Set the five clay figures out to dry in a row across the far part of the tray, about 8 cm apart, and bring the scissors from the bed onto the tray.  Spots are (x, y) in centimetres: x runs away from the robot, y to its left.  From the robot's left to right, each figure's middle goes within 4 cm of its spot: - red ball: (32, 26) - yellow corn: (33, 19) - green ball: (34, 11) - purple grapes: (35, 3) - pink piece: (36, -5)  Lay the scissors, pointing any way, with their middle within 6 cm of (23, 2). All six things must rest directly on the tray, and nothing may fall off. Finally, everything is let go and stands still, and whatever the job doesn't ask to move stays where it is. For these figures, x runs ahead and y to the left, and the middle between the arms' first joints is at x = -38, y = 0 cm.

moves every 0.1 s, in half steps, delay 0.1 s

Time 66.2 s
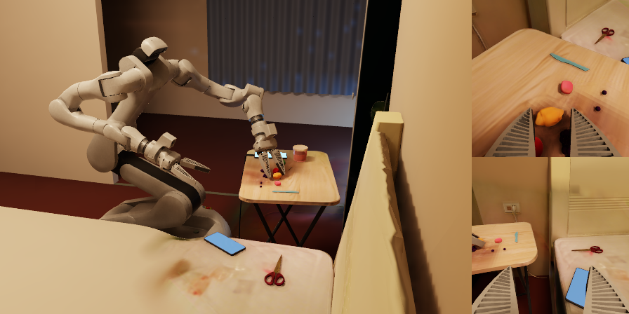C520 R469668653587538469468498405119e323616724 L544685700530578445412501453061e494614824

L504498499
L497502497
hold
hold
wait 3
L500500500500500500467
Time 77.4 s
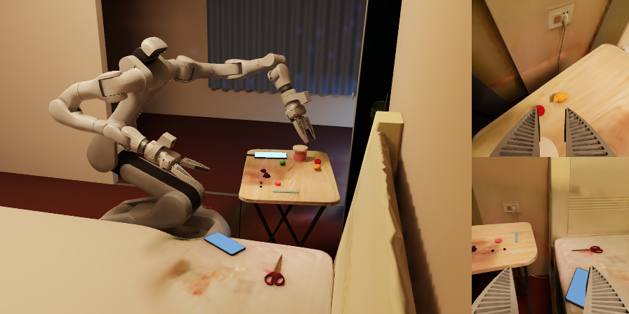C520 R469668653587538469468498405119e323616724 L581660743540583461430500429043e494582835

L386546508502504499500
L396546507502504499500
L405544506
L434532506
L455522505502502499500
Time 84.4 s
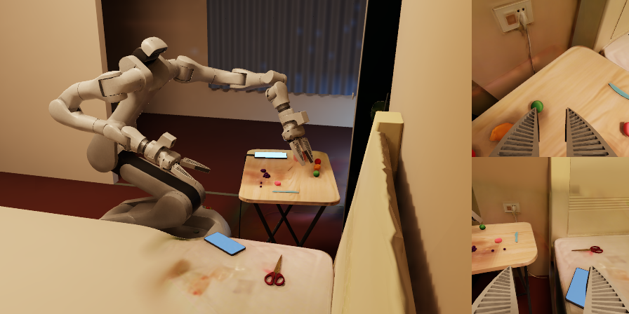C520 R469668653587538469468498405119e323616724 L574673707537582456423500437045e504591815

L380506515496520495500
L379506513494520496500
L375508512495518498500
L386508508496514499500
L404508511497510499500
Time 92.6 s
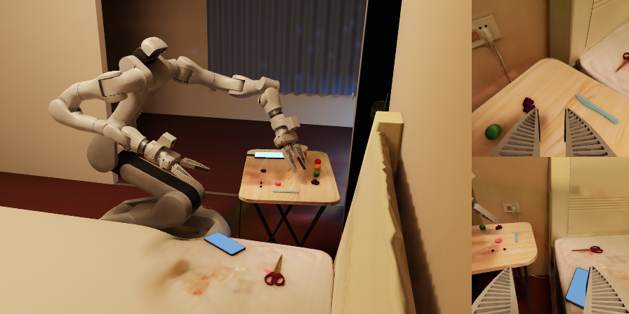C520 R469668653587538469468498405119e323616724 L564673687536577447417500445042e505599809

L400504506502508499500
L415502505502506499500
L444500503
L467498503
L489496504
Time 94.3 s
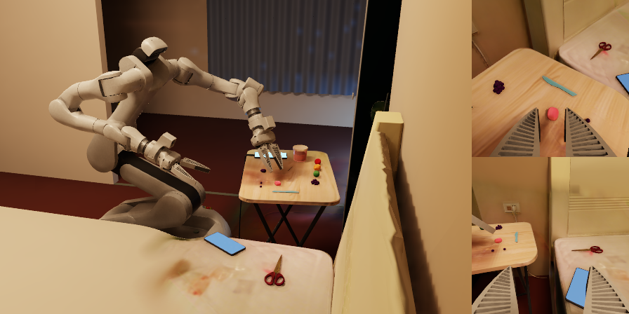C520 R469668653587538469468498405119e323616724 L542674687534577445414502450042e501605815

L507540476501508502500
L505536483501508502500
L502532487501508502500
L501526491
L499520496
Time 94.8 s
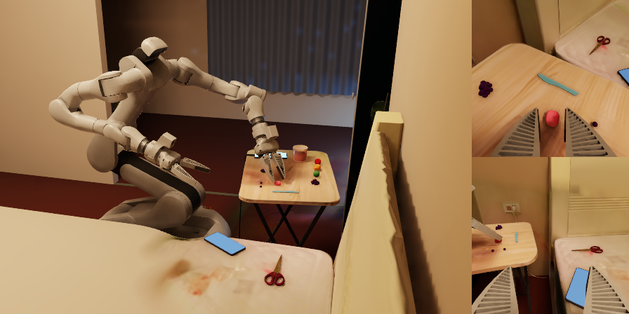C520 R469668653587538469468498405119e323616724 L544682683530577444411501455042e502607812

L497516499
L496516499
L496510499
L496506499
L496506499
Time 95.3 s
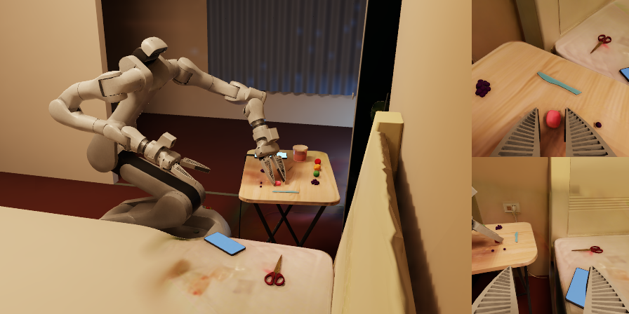C520 R469668653587538469468498405119e323616724 L545685683530577444411501455042e502608811

L496506499
L494504500
L496502499
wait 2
L498502501500502500469
L498504501500502500469
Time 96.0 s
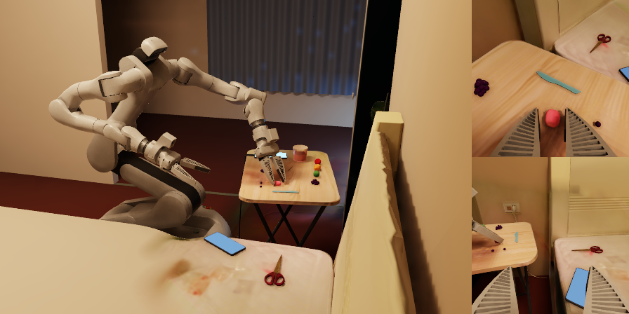C520 R469668653587538469468498405119e323616724 L544685683529577444411501455034e502608811

L503502501500500500486
L502500499500500500495
L502500499500500500495
L502500499500500500494
L502486499500500500504
L502472499
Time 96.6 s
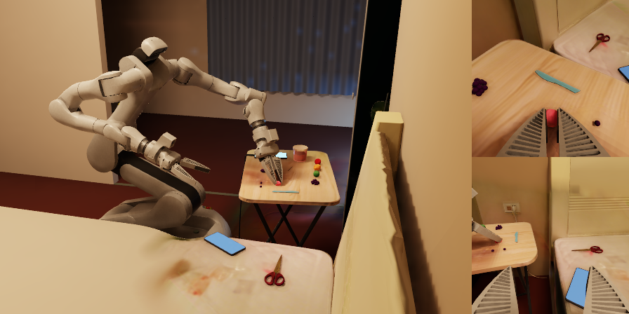C520 R469668653587538469468498405119e323616724 L543686683529577443410501456017e502607811

L526450491499496498500
L550434480499492498500
L589448462499478498500
L614470449499468496500
L608486445499468498500
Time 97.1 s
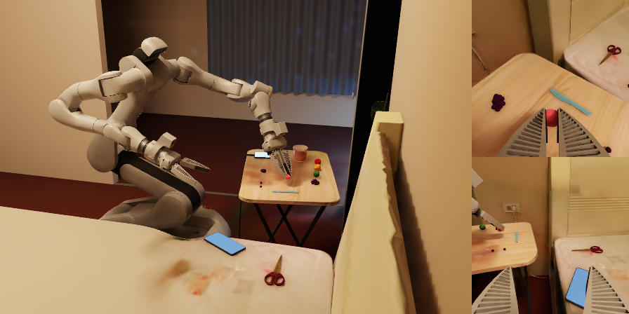C520 R469668653587538469468498405119e323616724 L556677678534577447416500446017e505603803

L598494448500472500500
L584504455499480498500
L566514460499488498500
L539526473
L524528483
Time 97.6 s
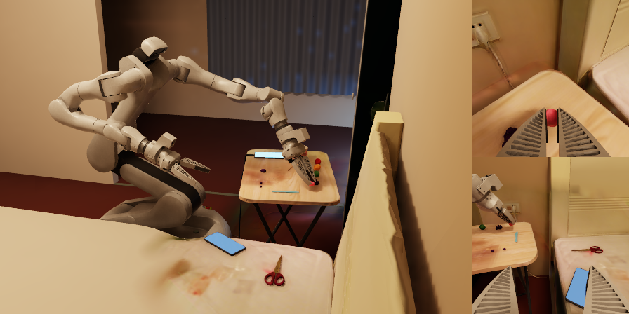C520 R469668653587538469468498405119e323616724 L577680668544578455427501431017e506599782

L510524492
L505514496
L501508497
L499506498
hold
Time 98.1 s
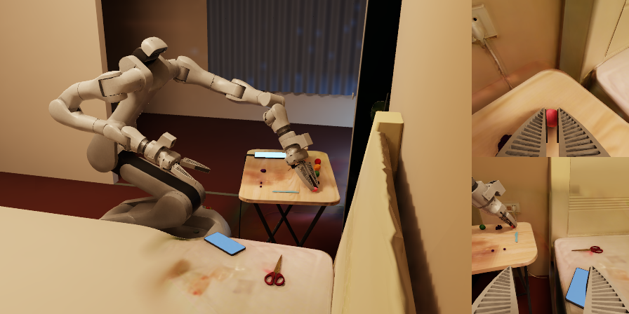C520 R469668653587538469468498405119e323616724 L579685667544577454427501431017e505599779

hold
hold
R510504486500502500467 L500498500500500500527
R518508472500502500467 L500498500500500500527
R539516444500508500487 L497484503500500500516
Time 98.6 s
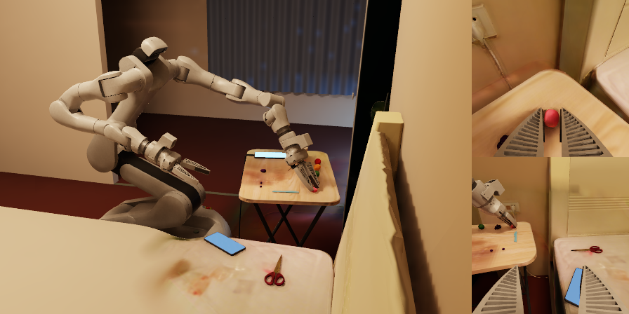C520 R470669651587539469467498406091e326620723 L579685666544577454427501431034e505599779

R557524422502514499500 L494470506
R574524402503520501500 L497450533
R580526391503526503500 L497436556
R584524390506528506500 L504448594502496499500
R587526391508530510500 L507466621503494501500
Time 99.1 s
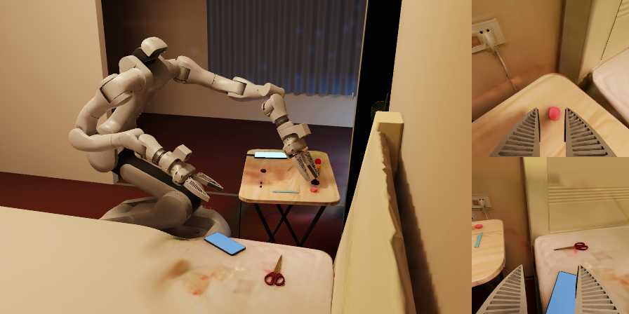C520 R483678629579544456452498412085e349647716 L577674673544577454427500431042e506598788

R585524387508532512500 L512482636504492501500
R589524392513530512500 L515488639504492501500
R589524392515528512500 L513490638505492502500
R588524390515528512500 L513488638505490502500
R588528395517522513500 L514488637505490502500
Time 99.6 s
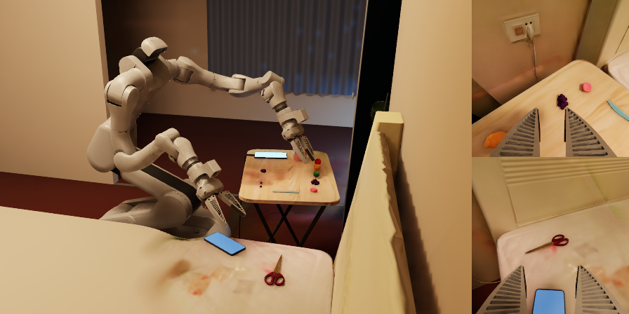C520 R501689601557559443430498428085e397662702 L579668704545579457431499427042e503598813

R589530398517518513500e662458411 L513488638505492502500
R586528395514510510500e628450395 L509486635505492502500
R585530392514502510500 L509486633505492502500
R577526399511500507500 L508488618503494501500
R570518405506500504500 L506490606e459462559
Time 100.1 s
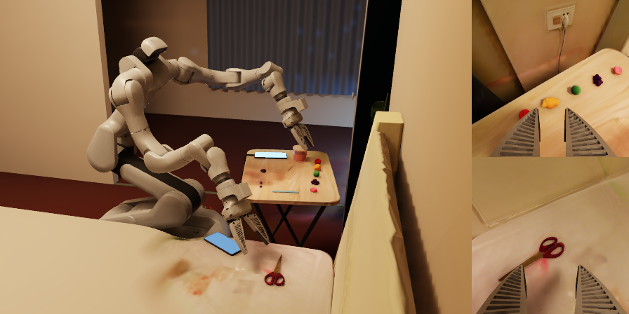C520 R520702576543574448423499436085e432652680 L582664736546581463437500423042e495593832

R550514431 L503494580503498501500e470464540
R534504452502500499500 L509486554
R519498476 L506486523
R511492490 L503492509
R506494498 L501494502
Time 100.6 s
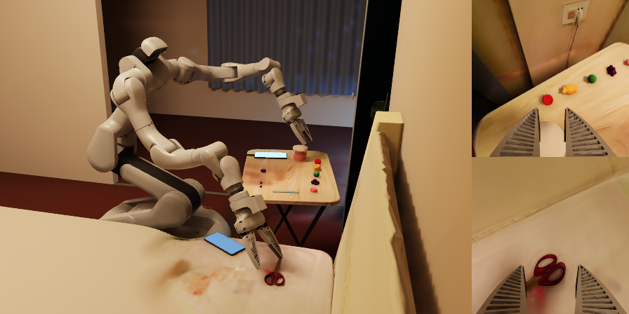C520 R529706564541576450423499436085e441643667 L582663750546581464438500422042e489588841

R504496499 L502494499
R504496499 L502494499
R504496499 L502494499
R504496501 L502494499
R504498501
hold
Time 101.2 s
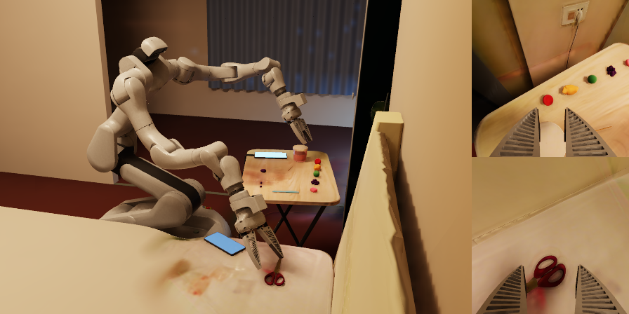C520 R529705563542576450423500436085e441642667 L583663751546581464438501422042e489588841

hold
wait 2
R504508494
R509516490
R514526485
R516534479
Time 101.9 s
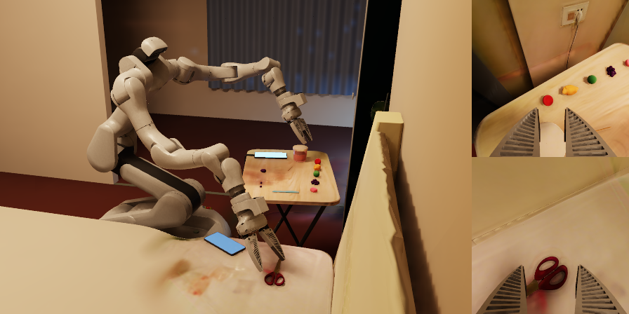C520 R531708562542576450424500435085e442641666 L583663750546581464437501422042e489587841

R510534481
R505530485
R501524491
R497520492
R496514495
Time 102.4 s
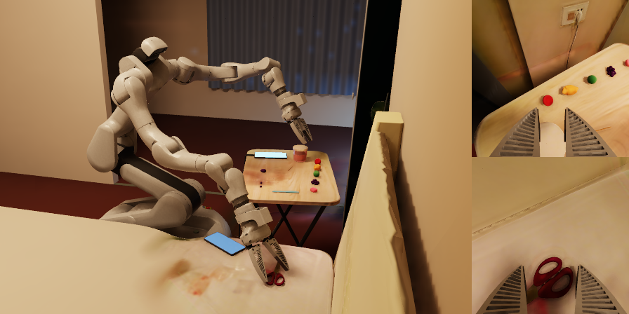C520 R534715560543576450424501435085e443639663 L583663750546581464437501422042e489587841

R496510495
R496504495
R496500495
R496500495
R496500495
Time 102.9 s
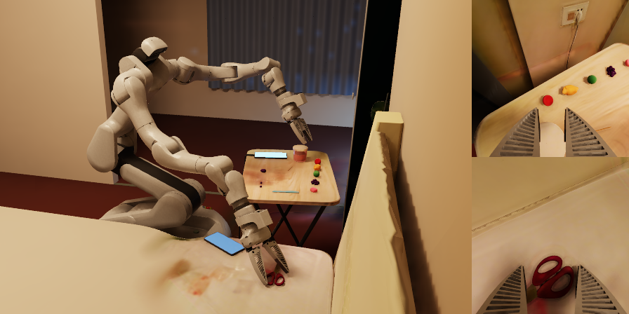C520 R534717560543576450424501435085e443639663 L583663750546581464437501422042e489587841

R496500495
hold
hold
hold
hold
R500500500501500502460
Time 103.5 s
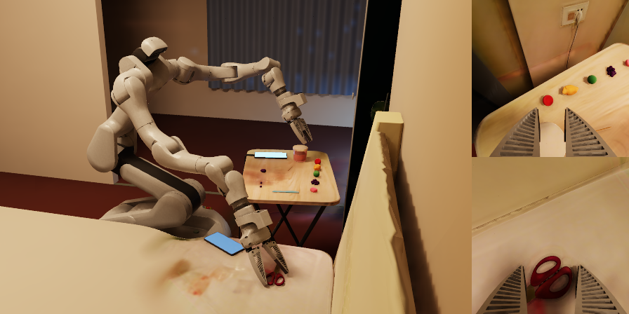C520 R533717559542576450424500436085e443639663 L583663750546581464437501422042e489587841

R500500500501500502460
R498500501500502500477
R496502501500502500481
R499502503500500500481
R496506501501500502481
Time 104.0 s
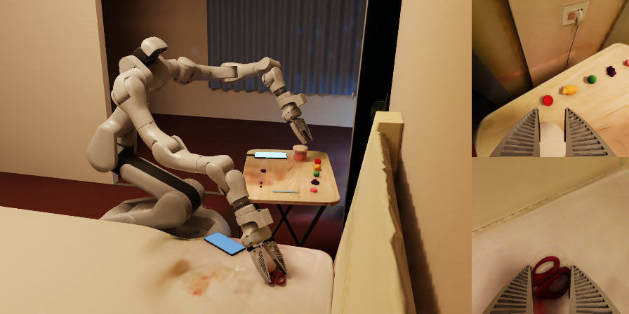C520 R534716559542575450423500436062e444638663 L583663750546581464438501422042e489587841

R496504501
hold
R500486500
R500472500
R505446509
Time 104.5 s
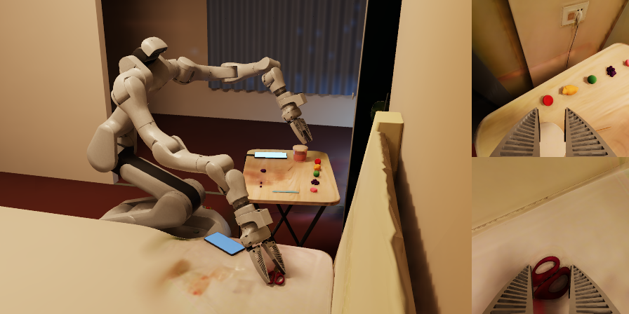C520 R533716559541576450423499436062e444638664 L583663750546581464438501422042e489587841

R509426518
R514422533
R518424545501496497490
R517438543501494497490
R516450534
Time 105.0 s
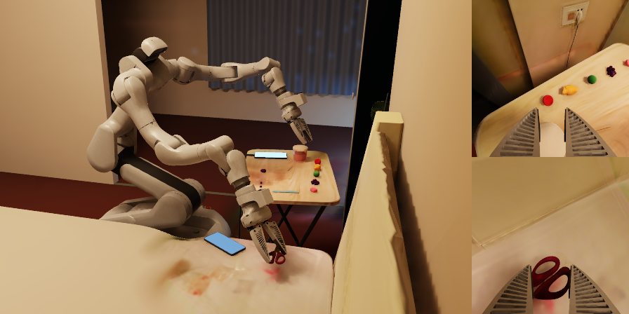C520 R534699565541576450424499435062e445638667 L583663750546581464438501422042e489587841

R515464531501496497490
R517468530501492497490
R514472527499492498490
R511478524
R508484523502494499490
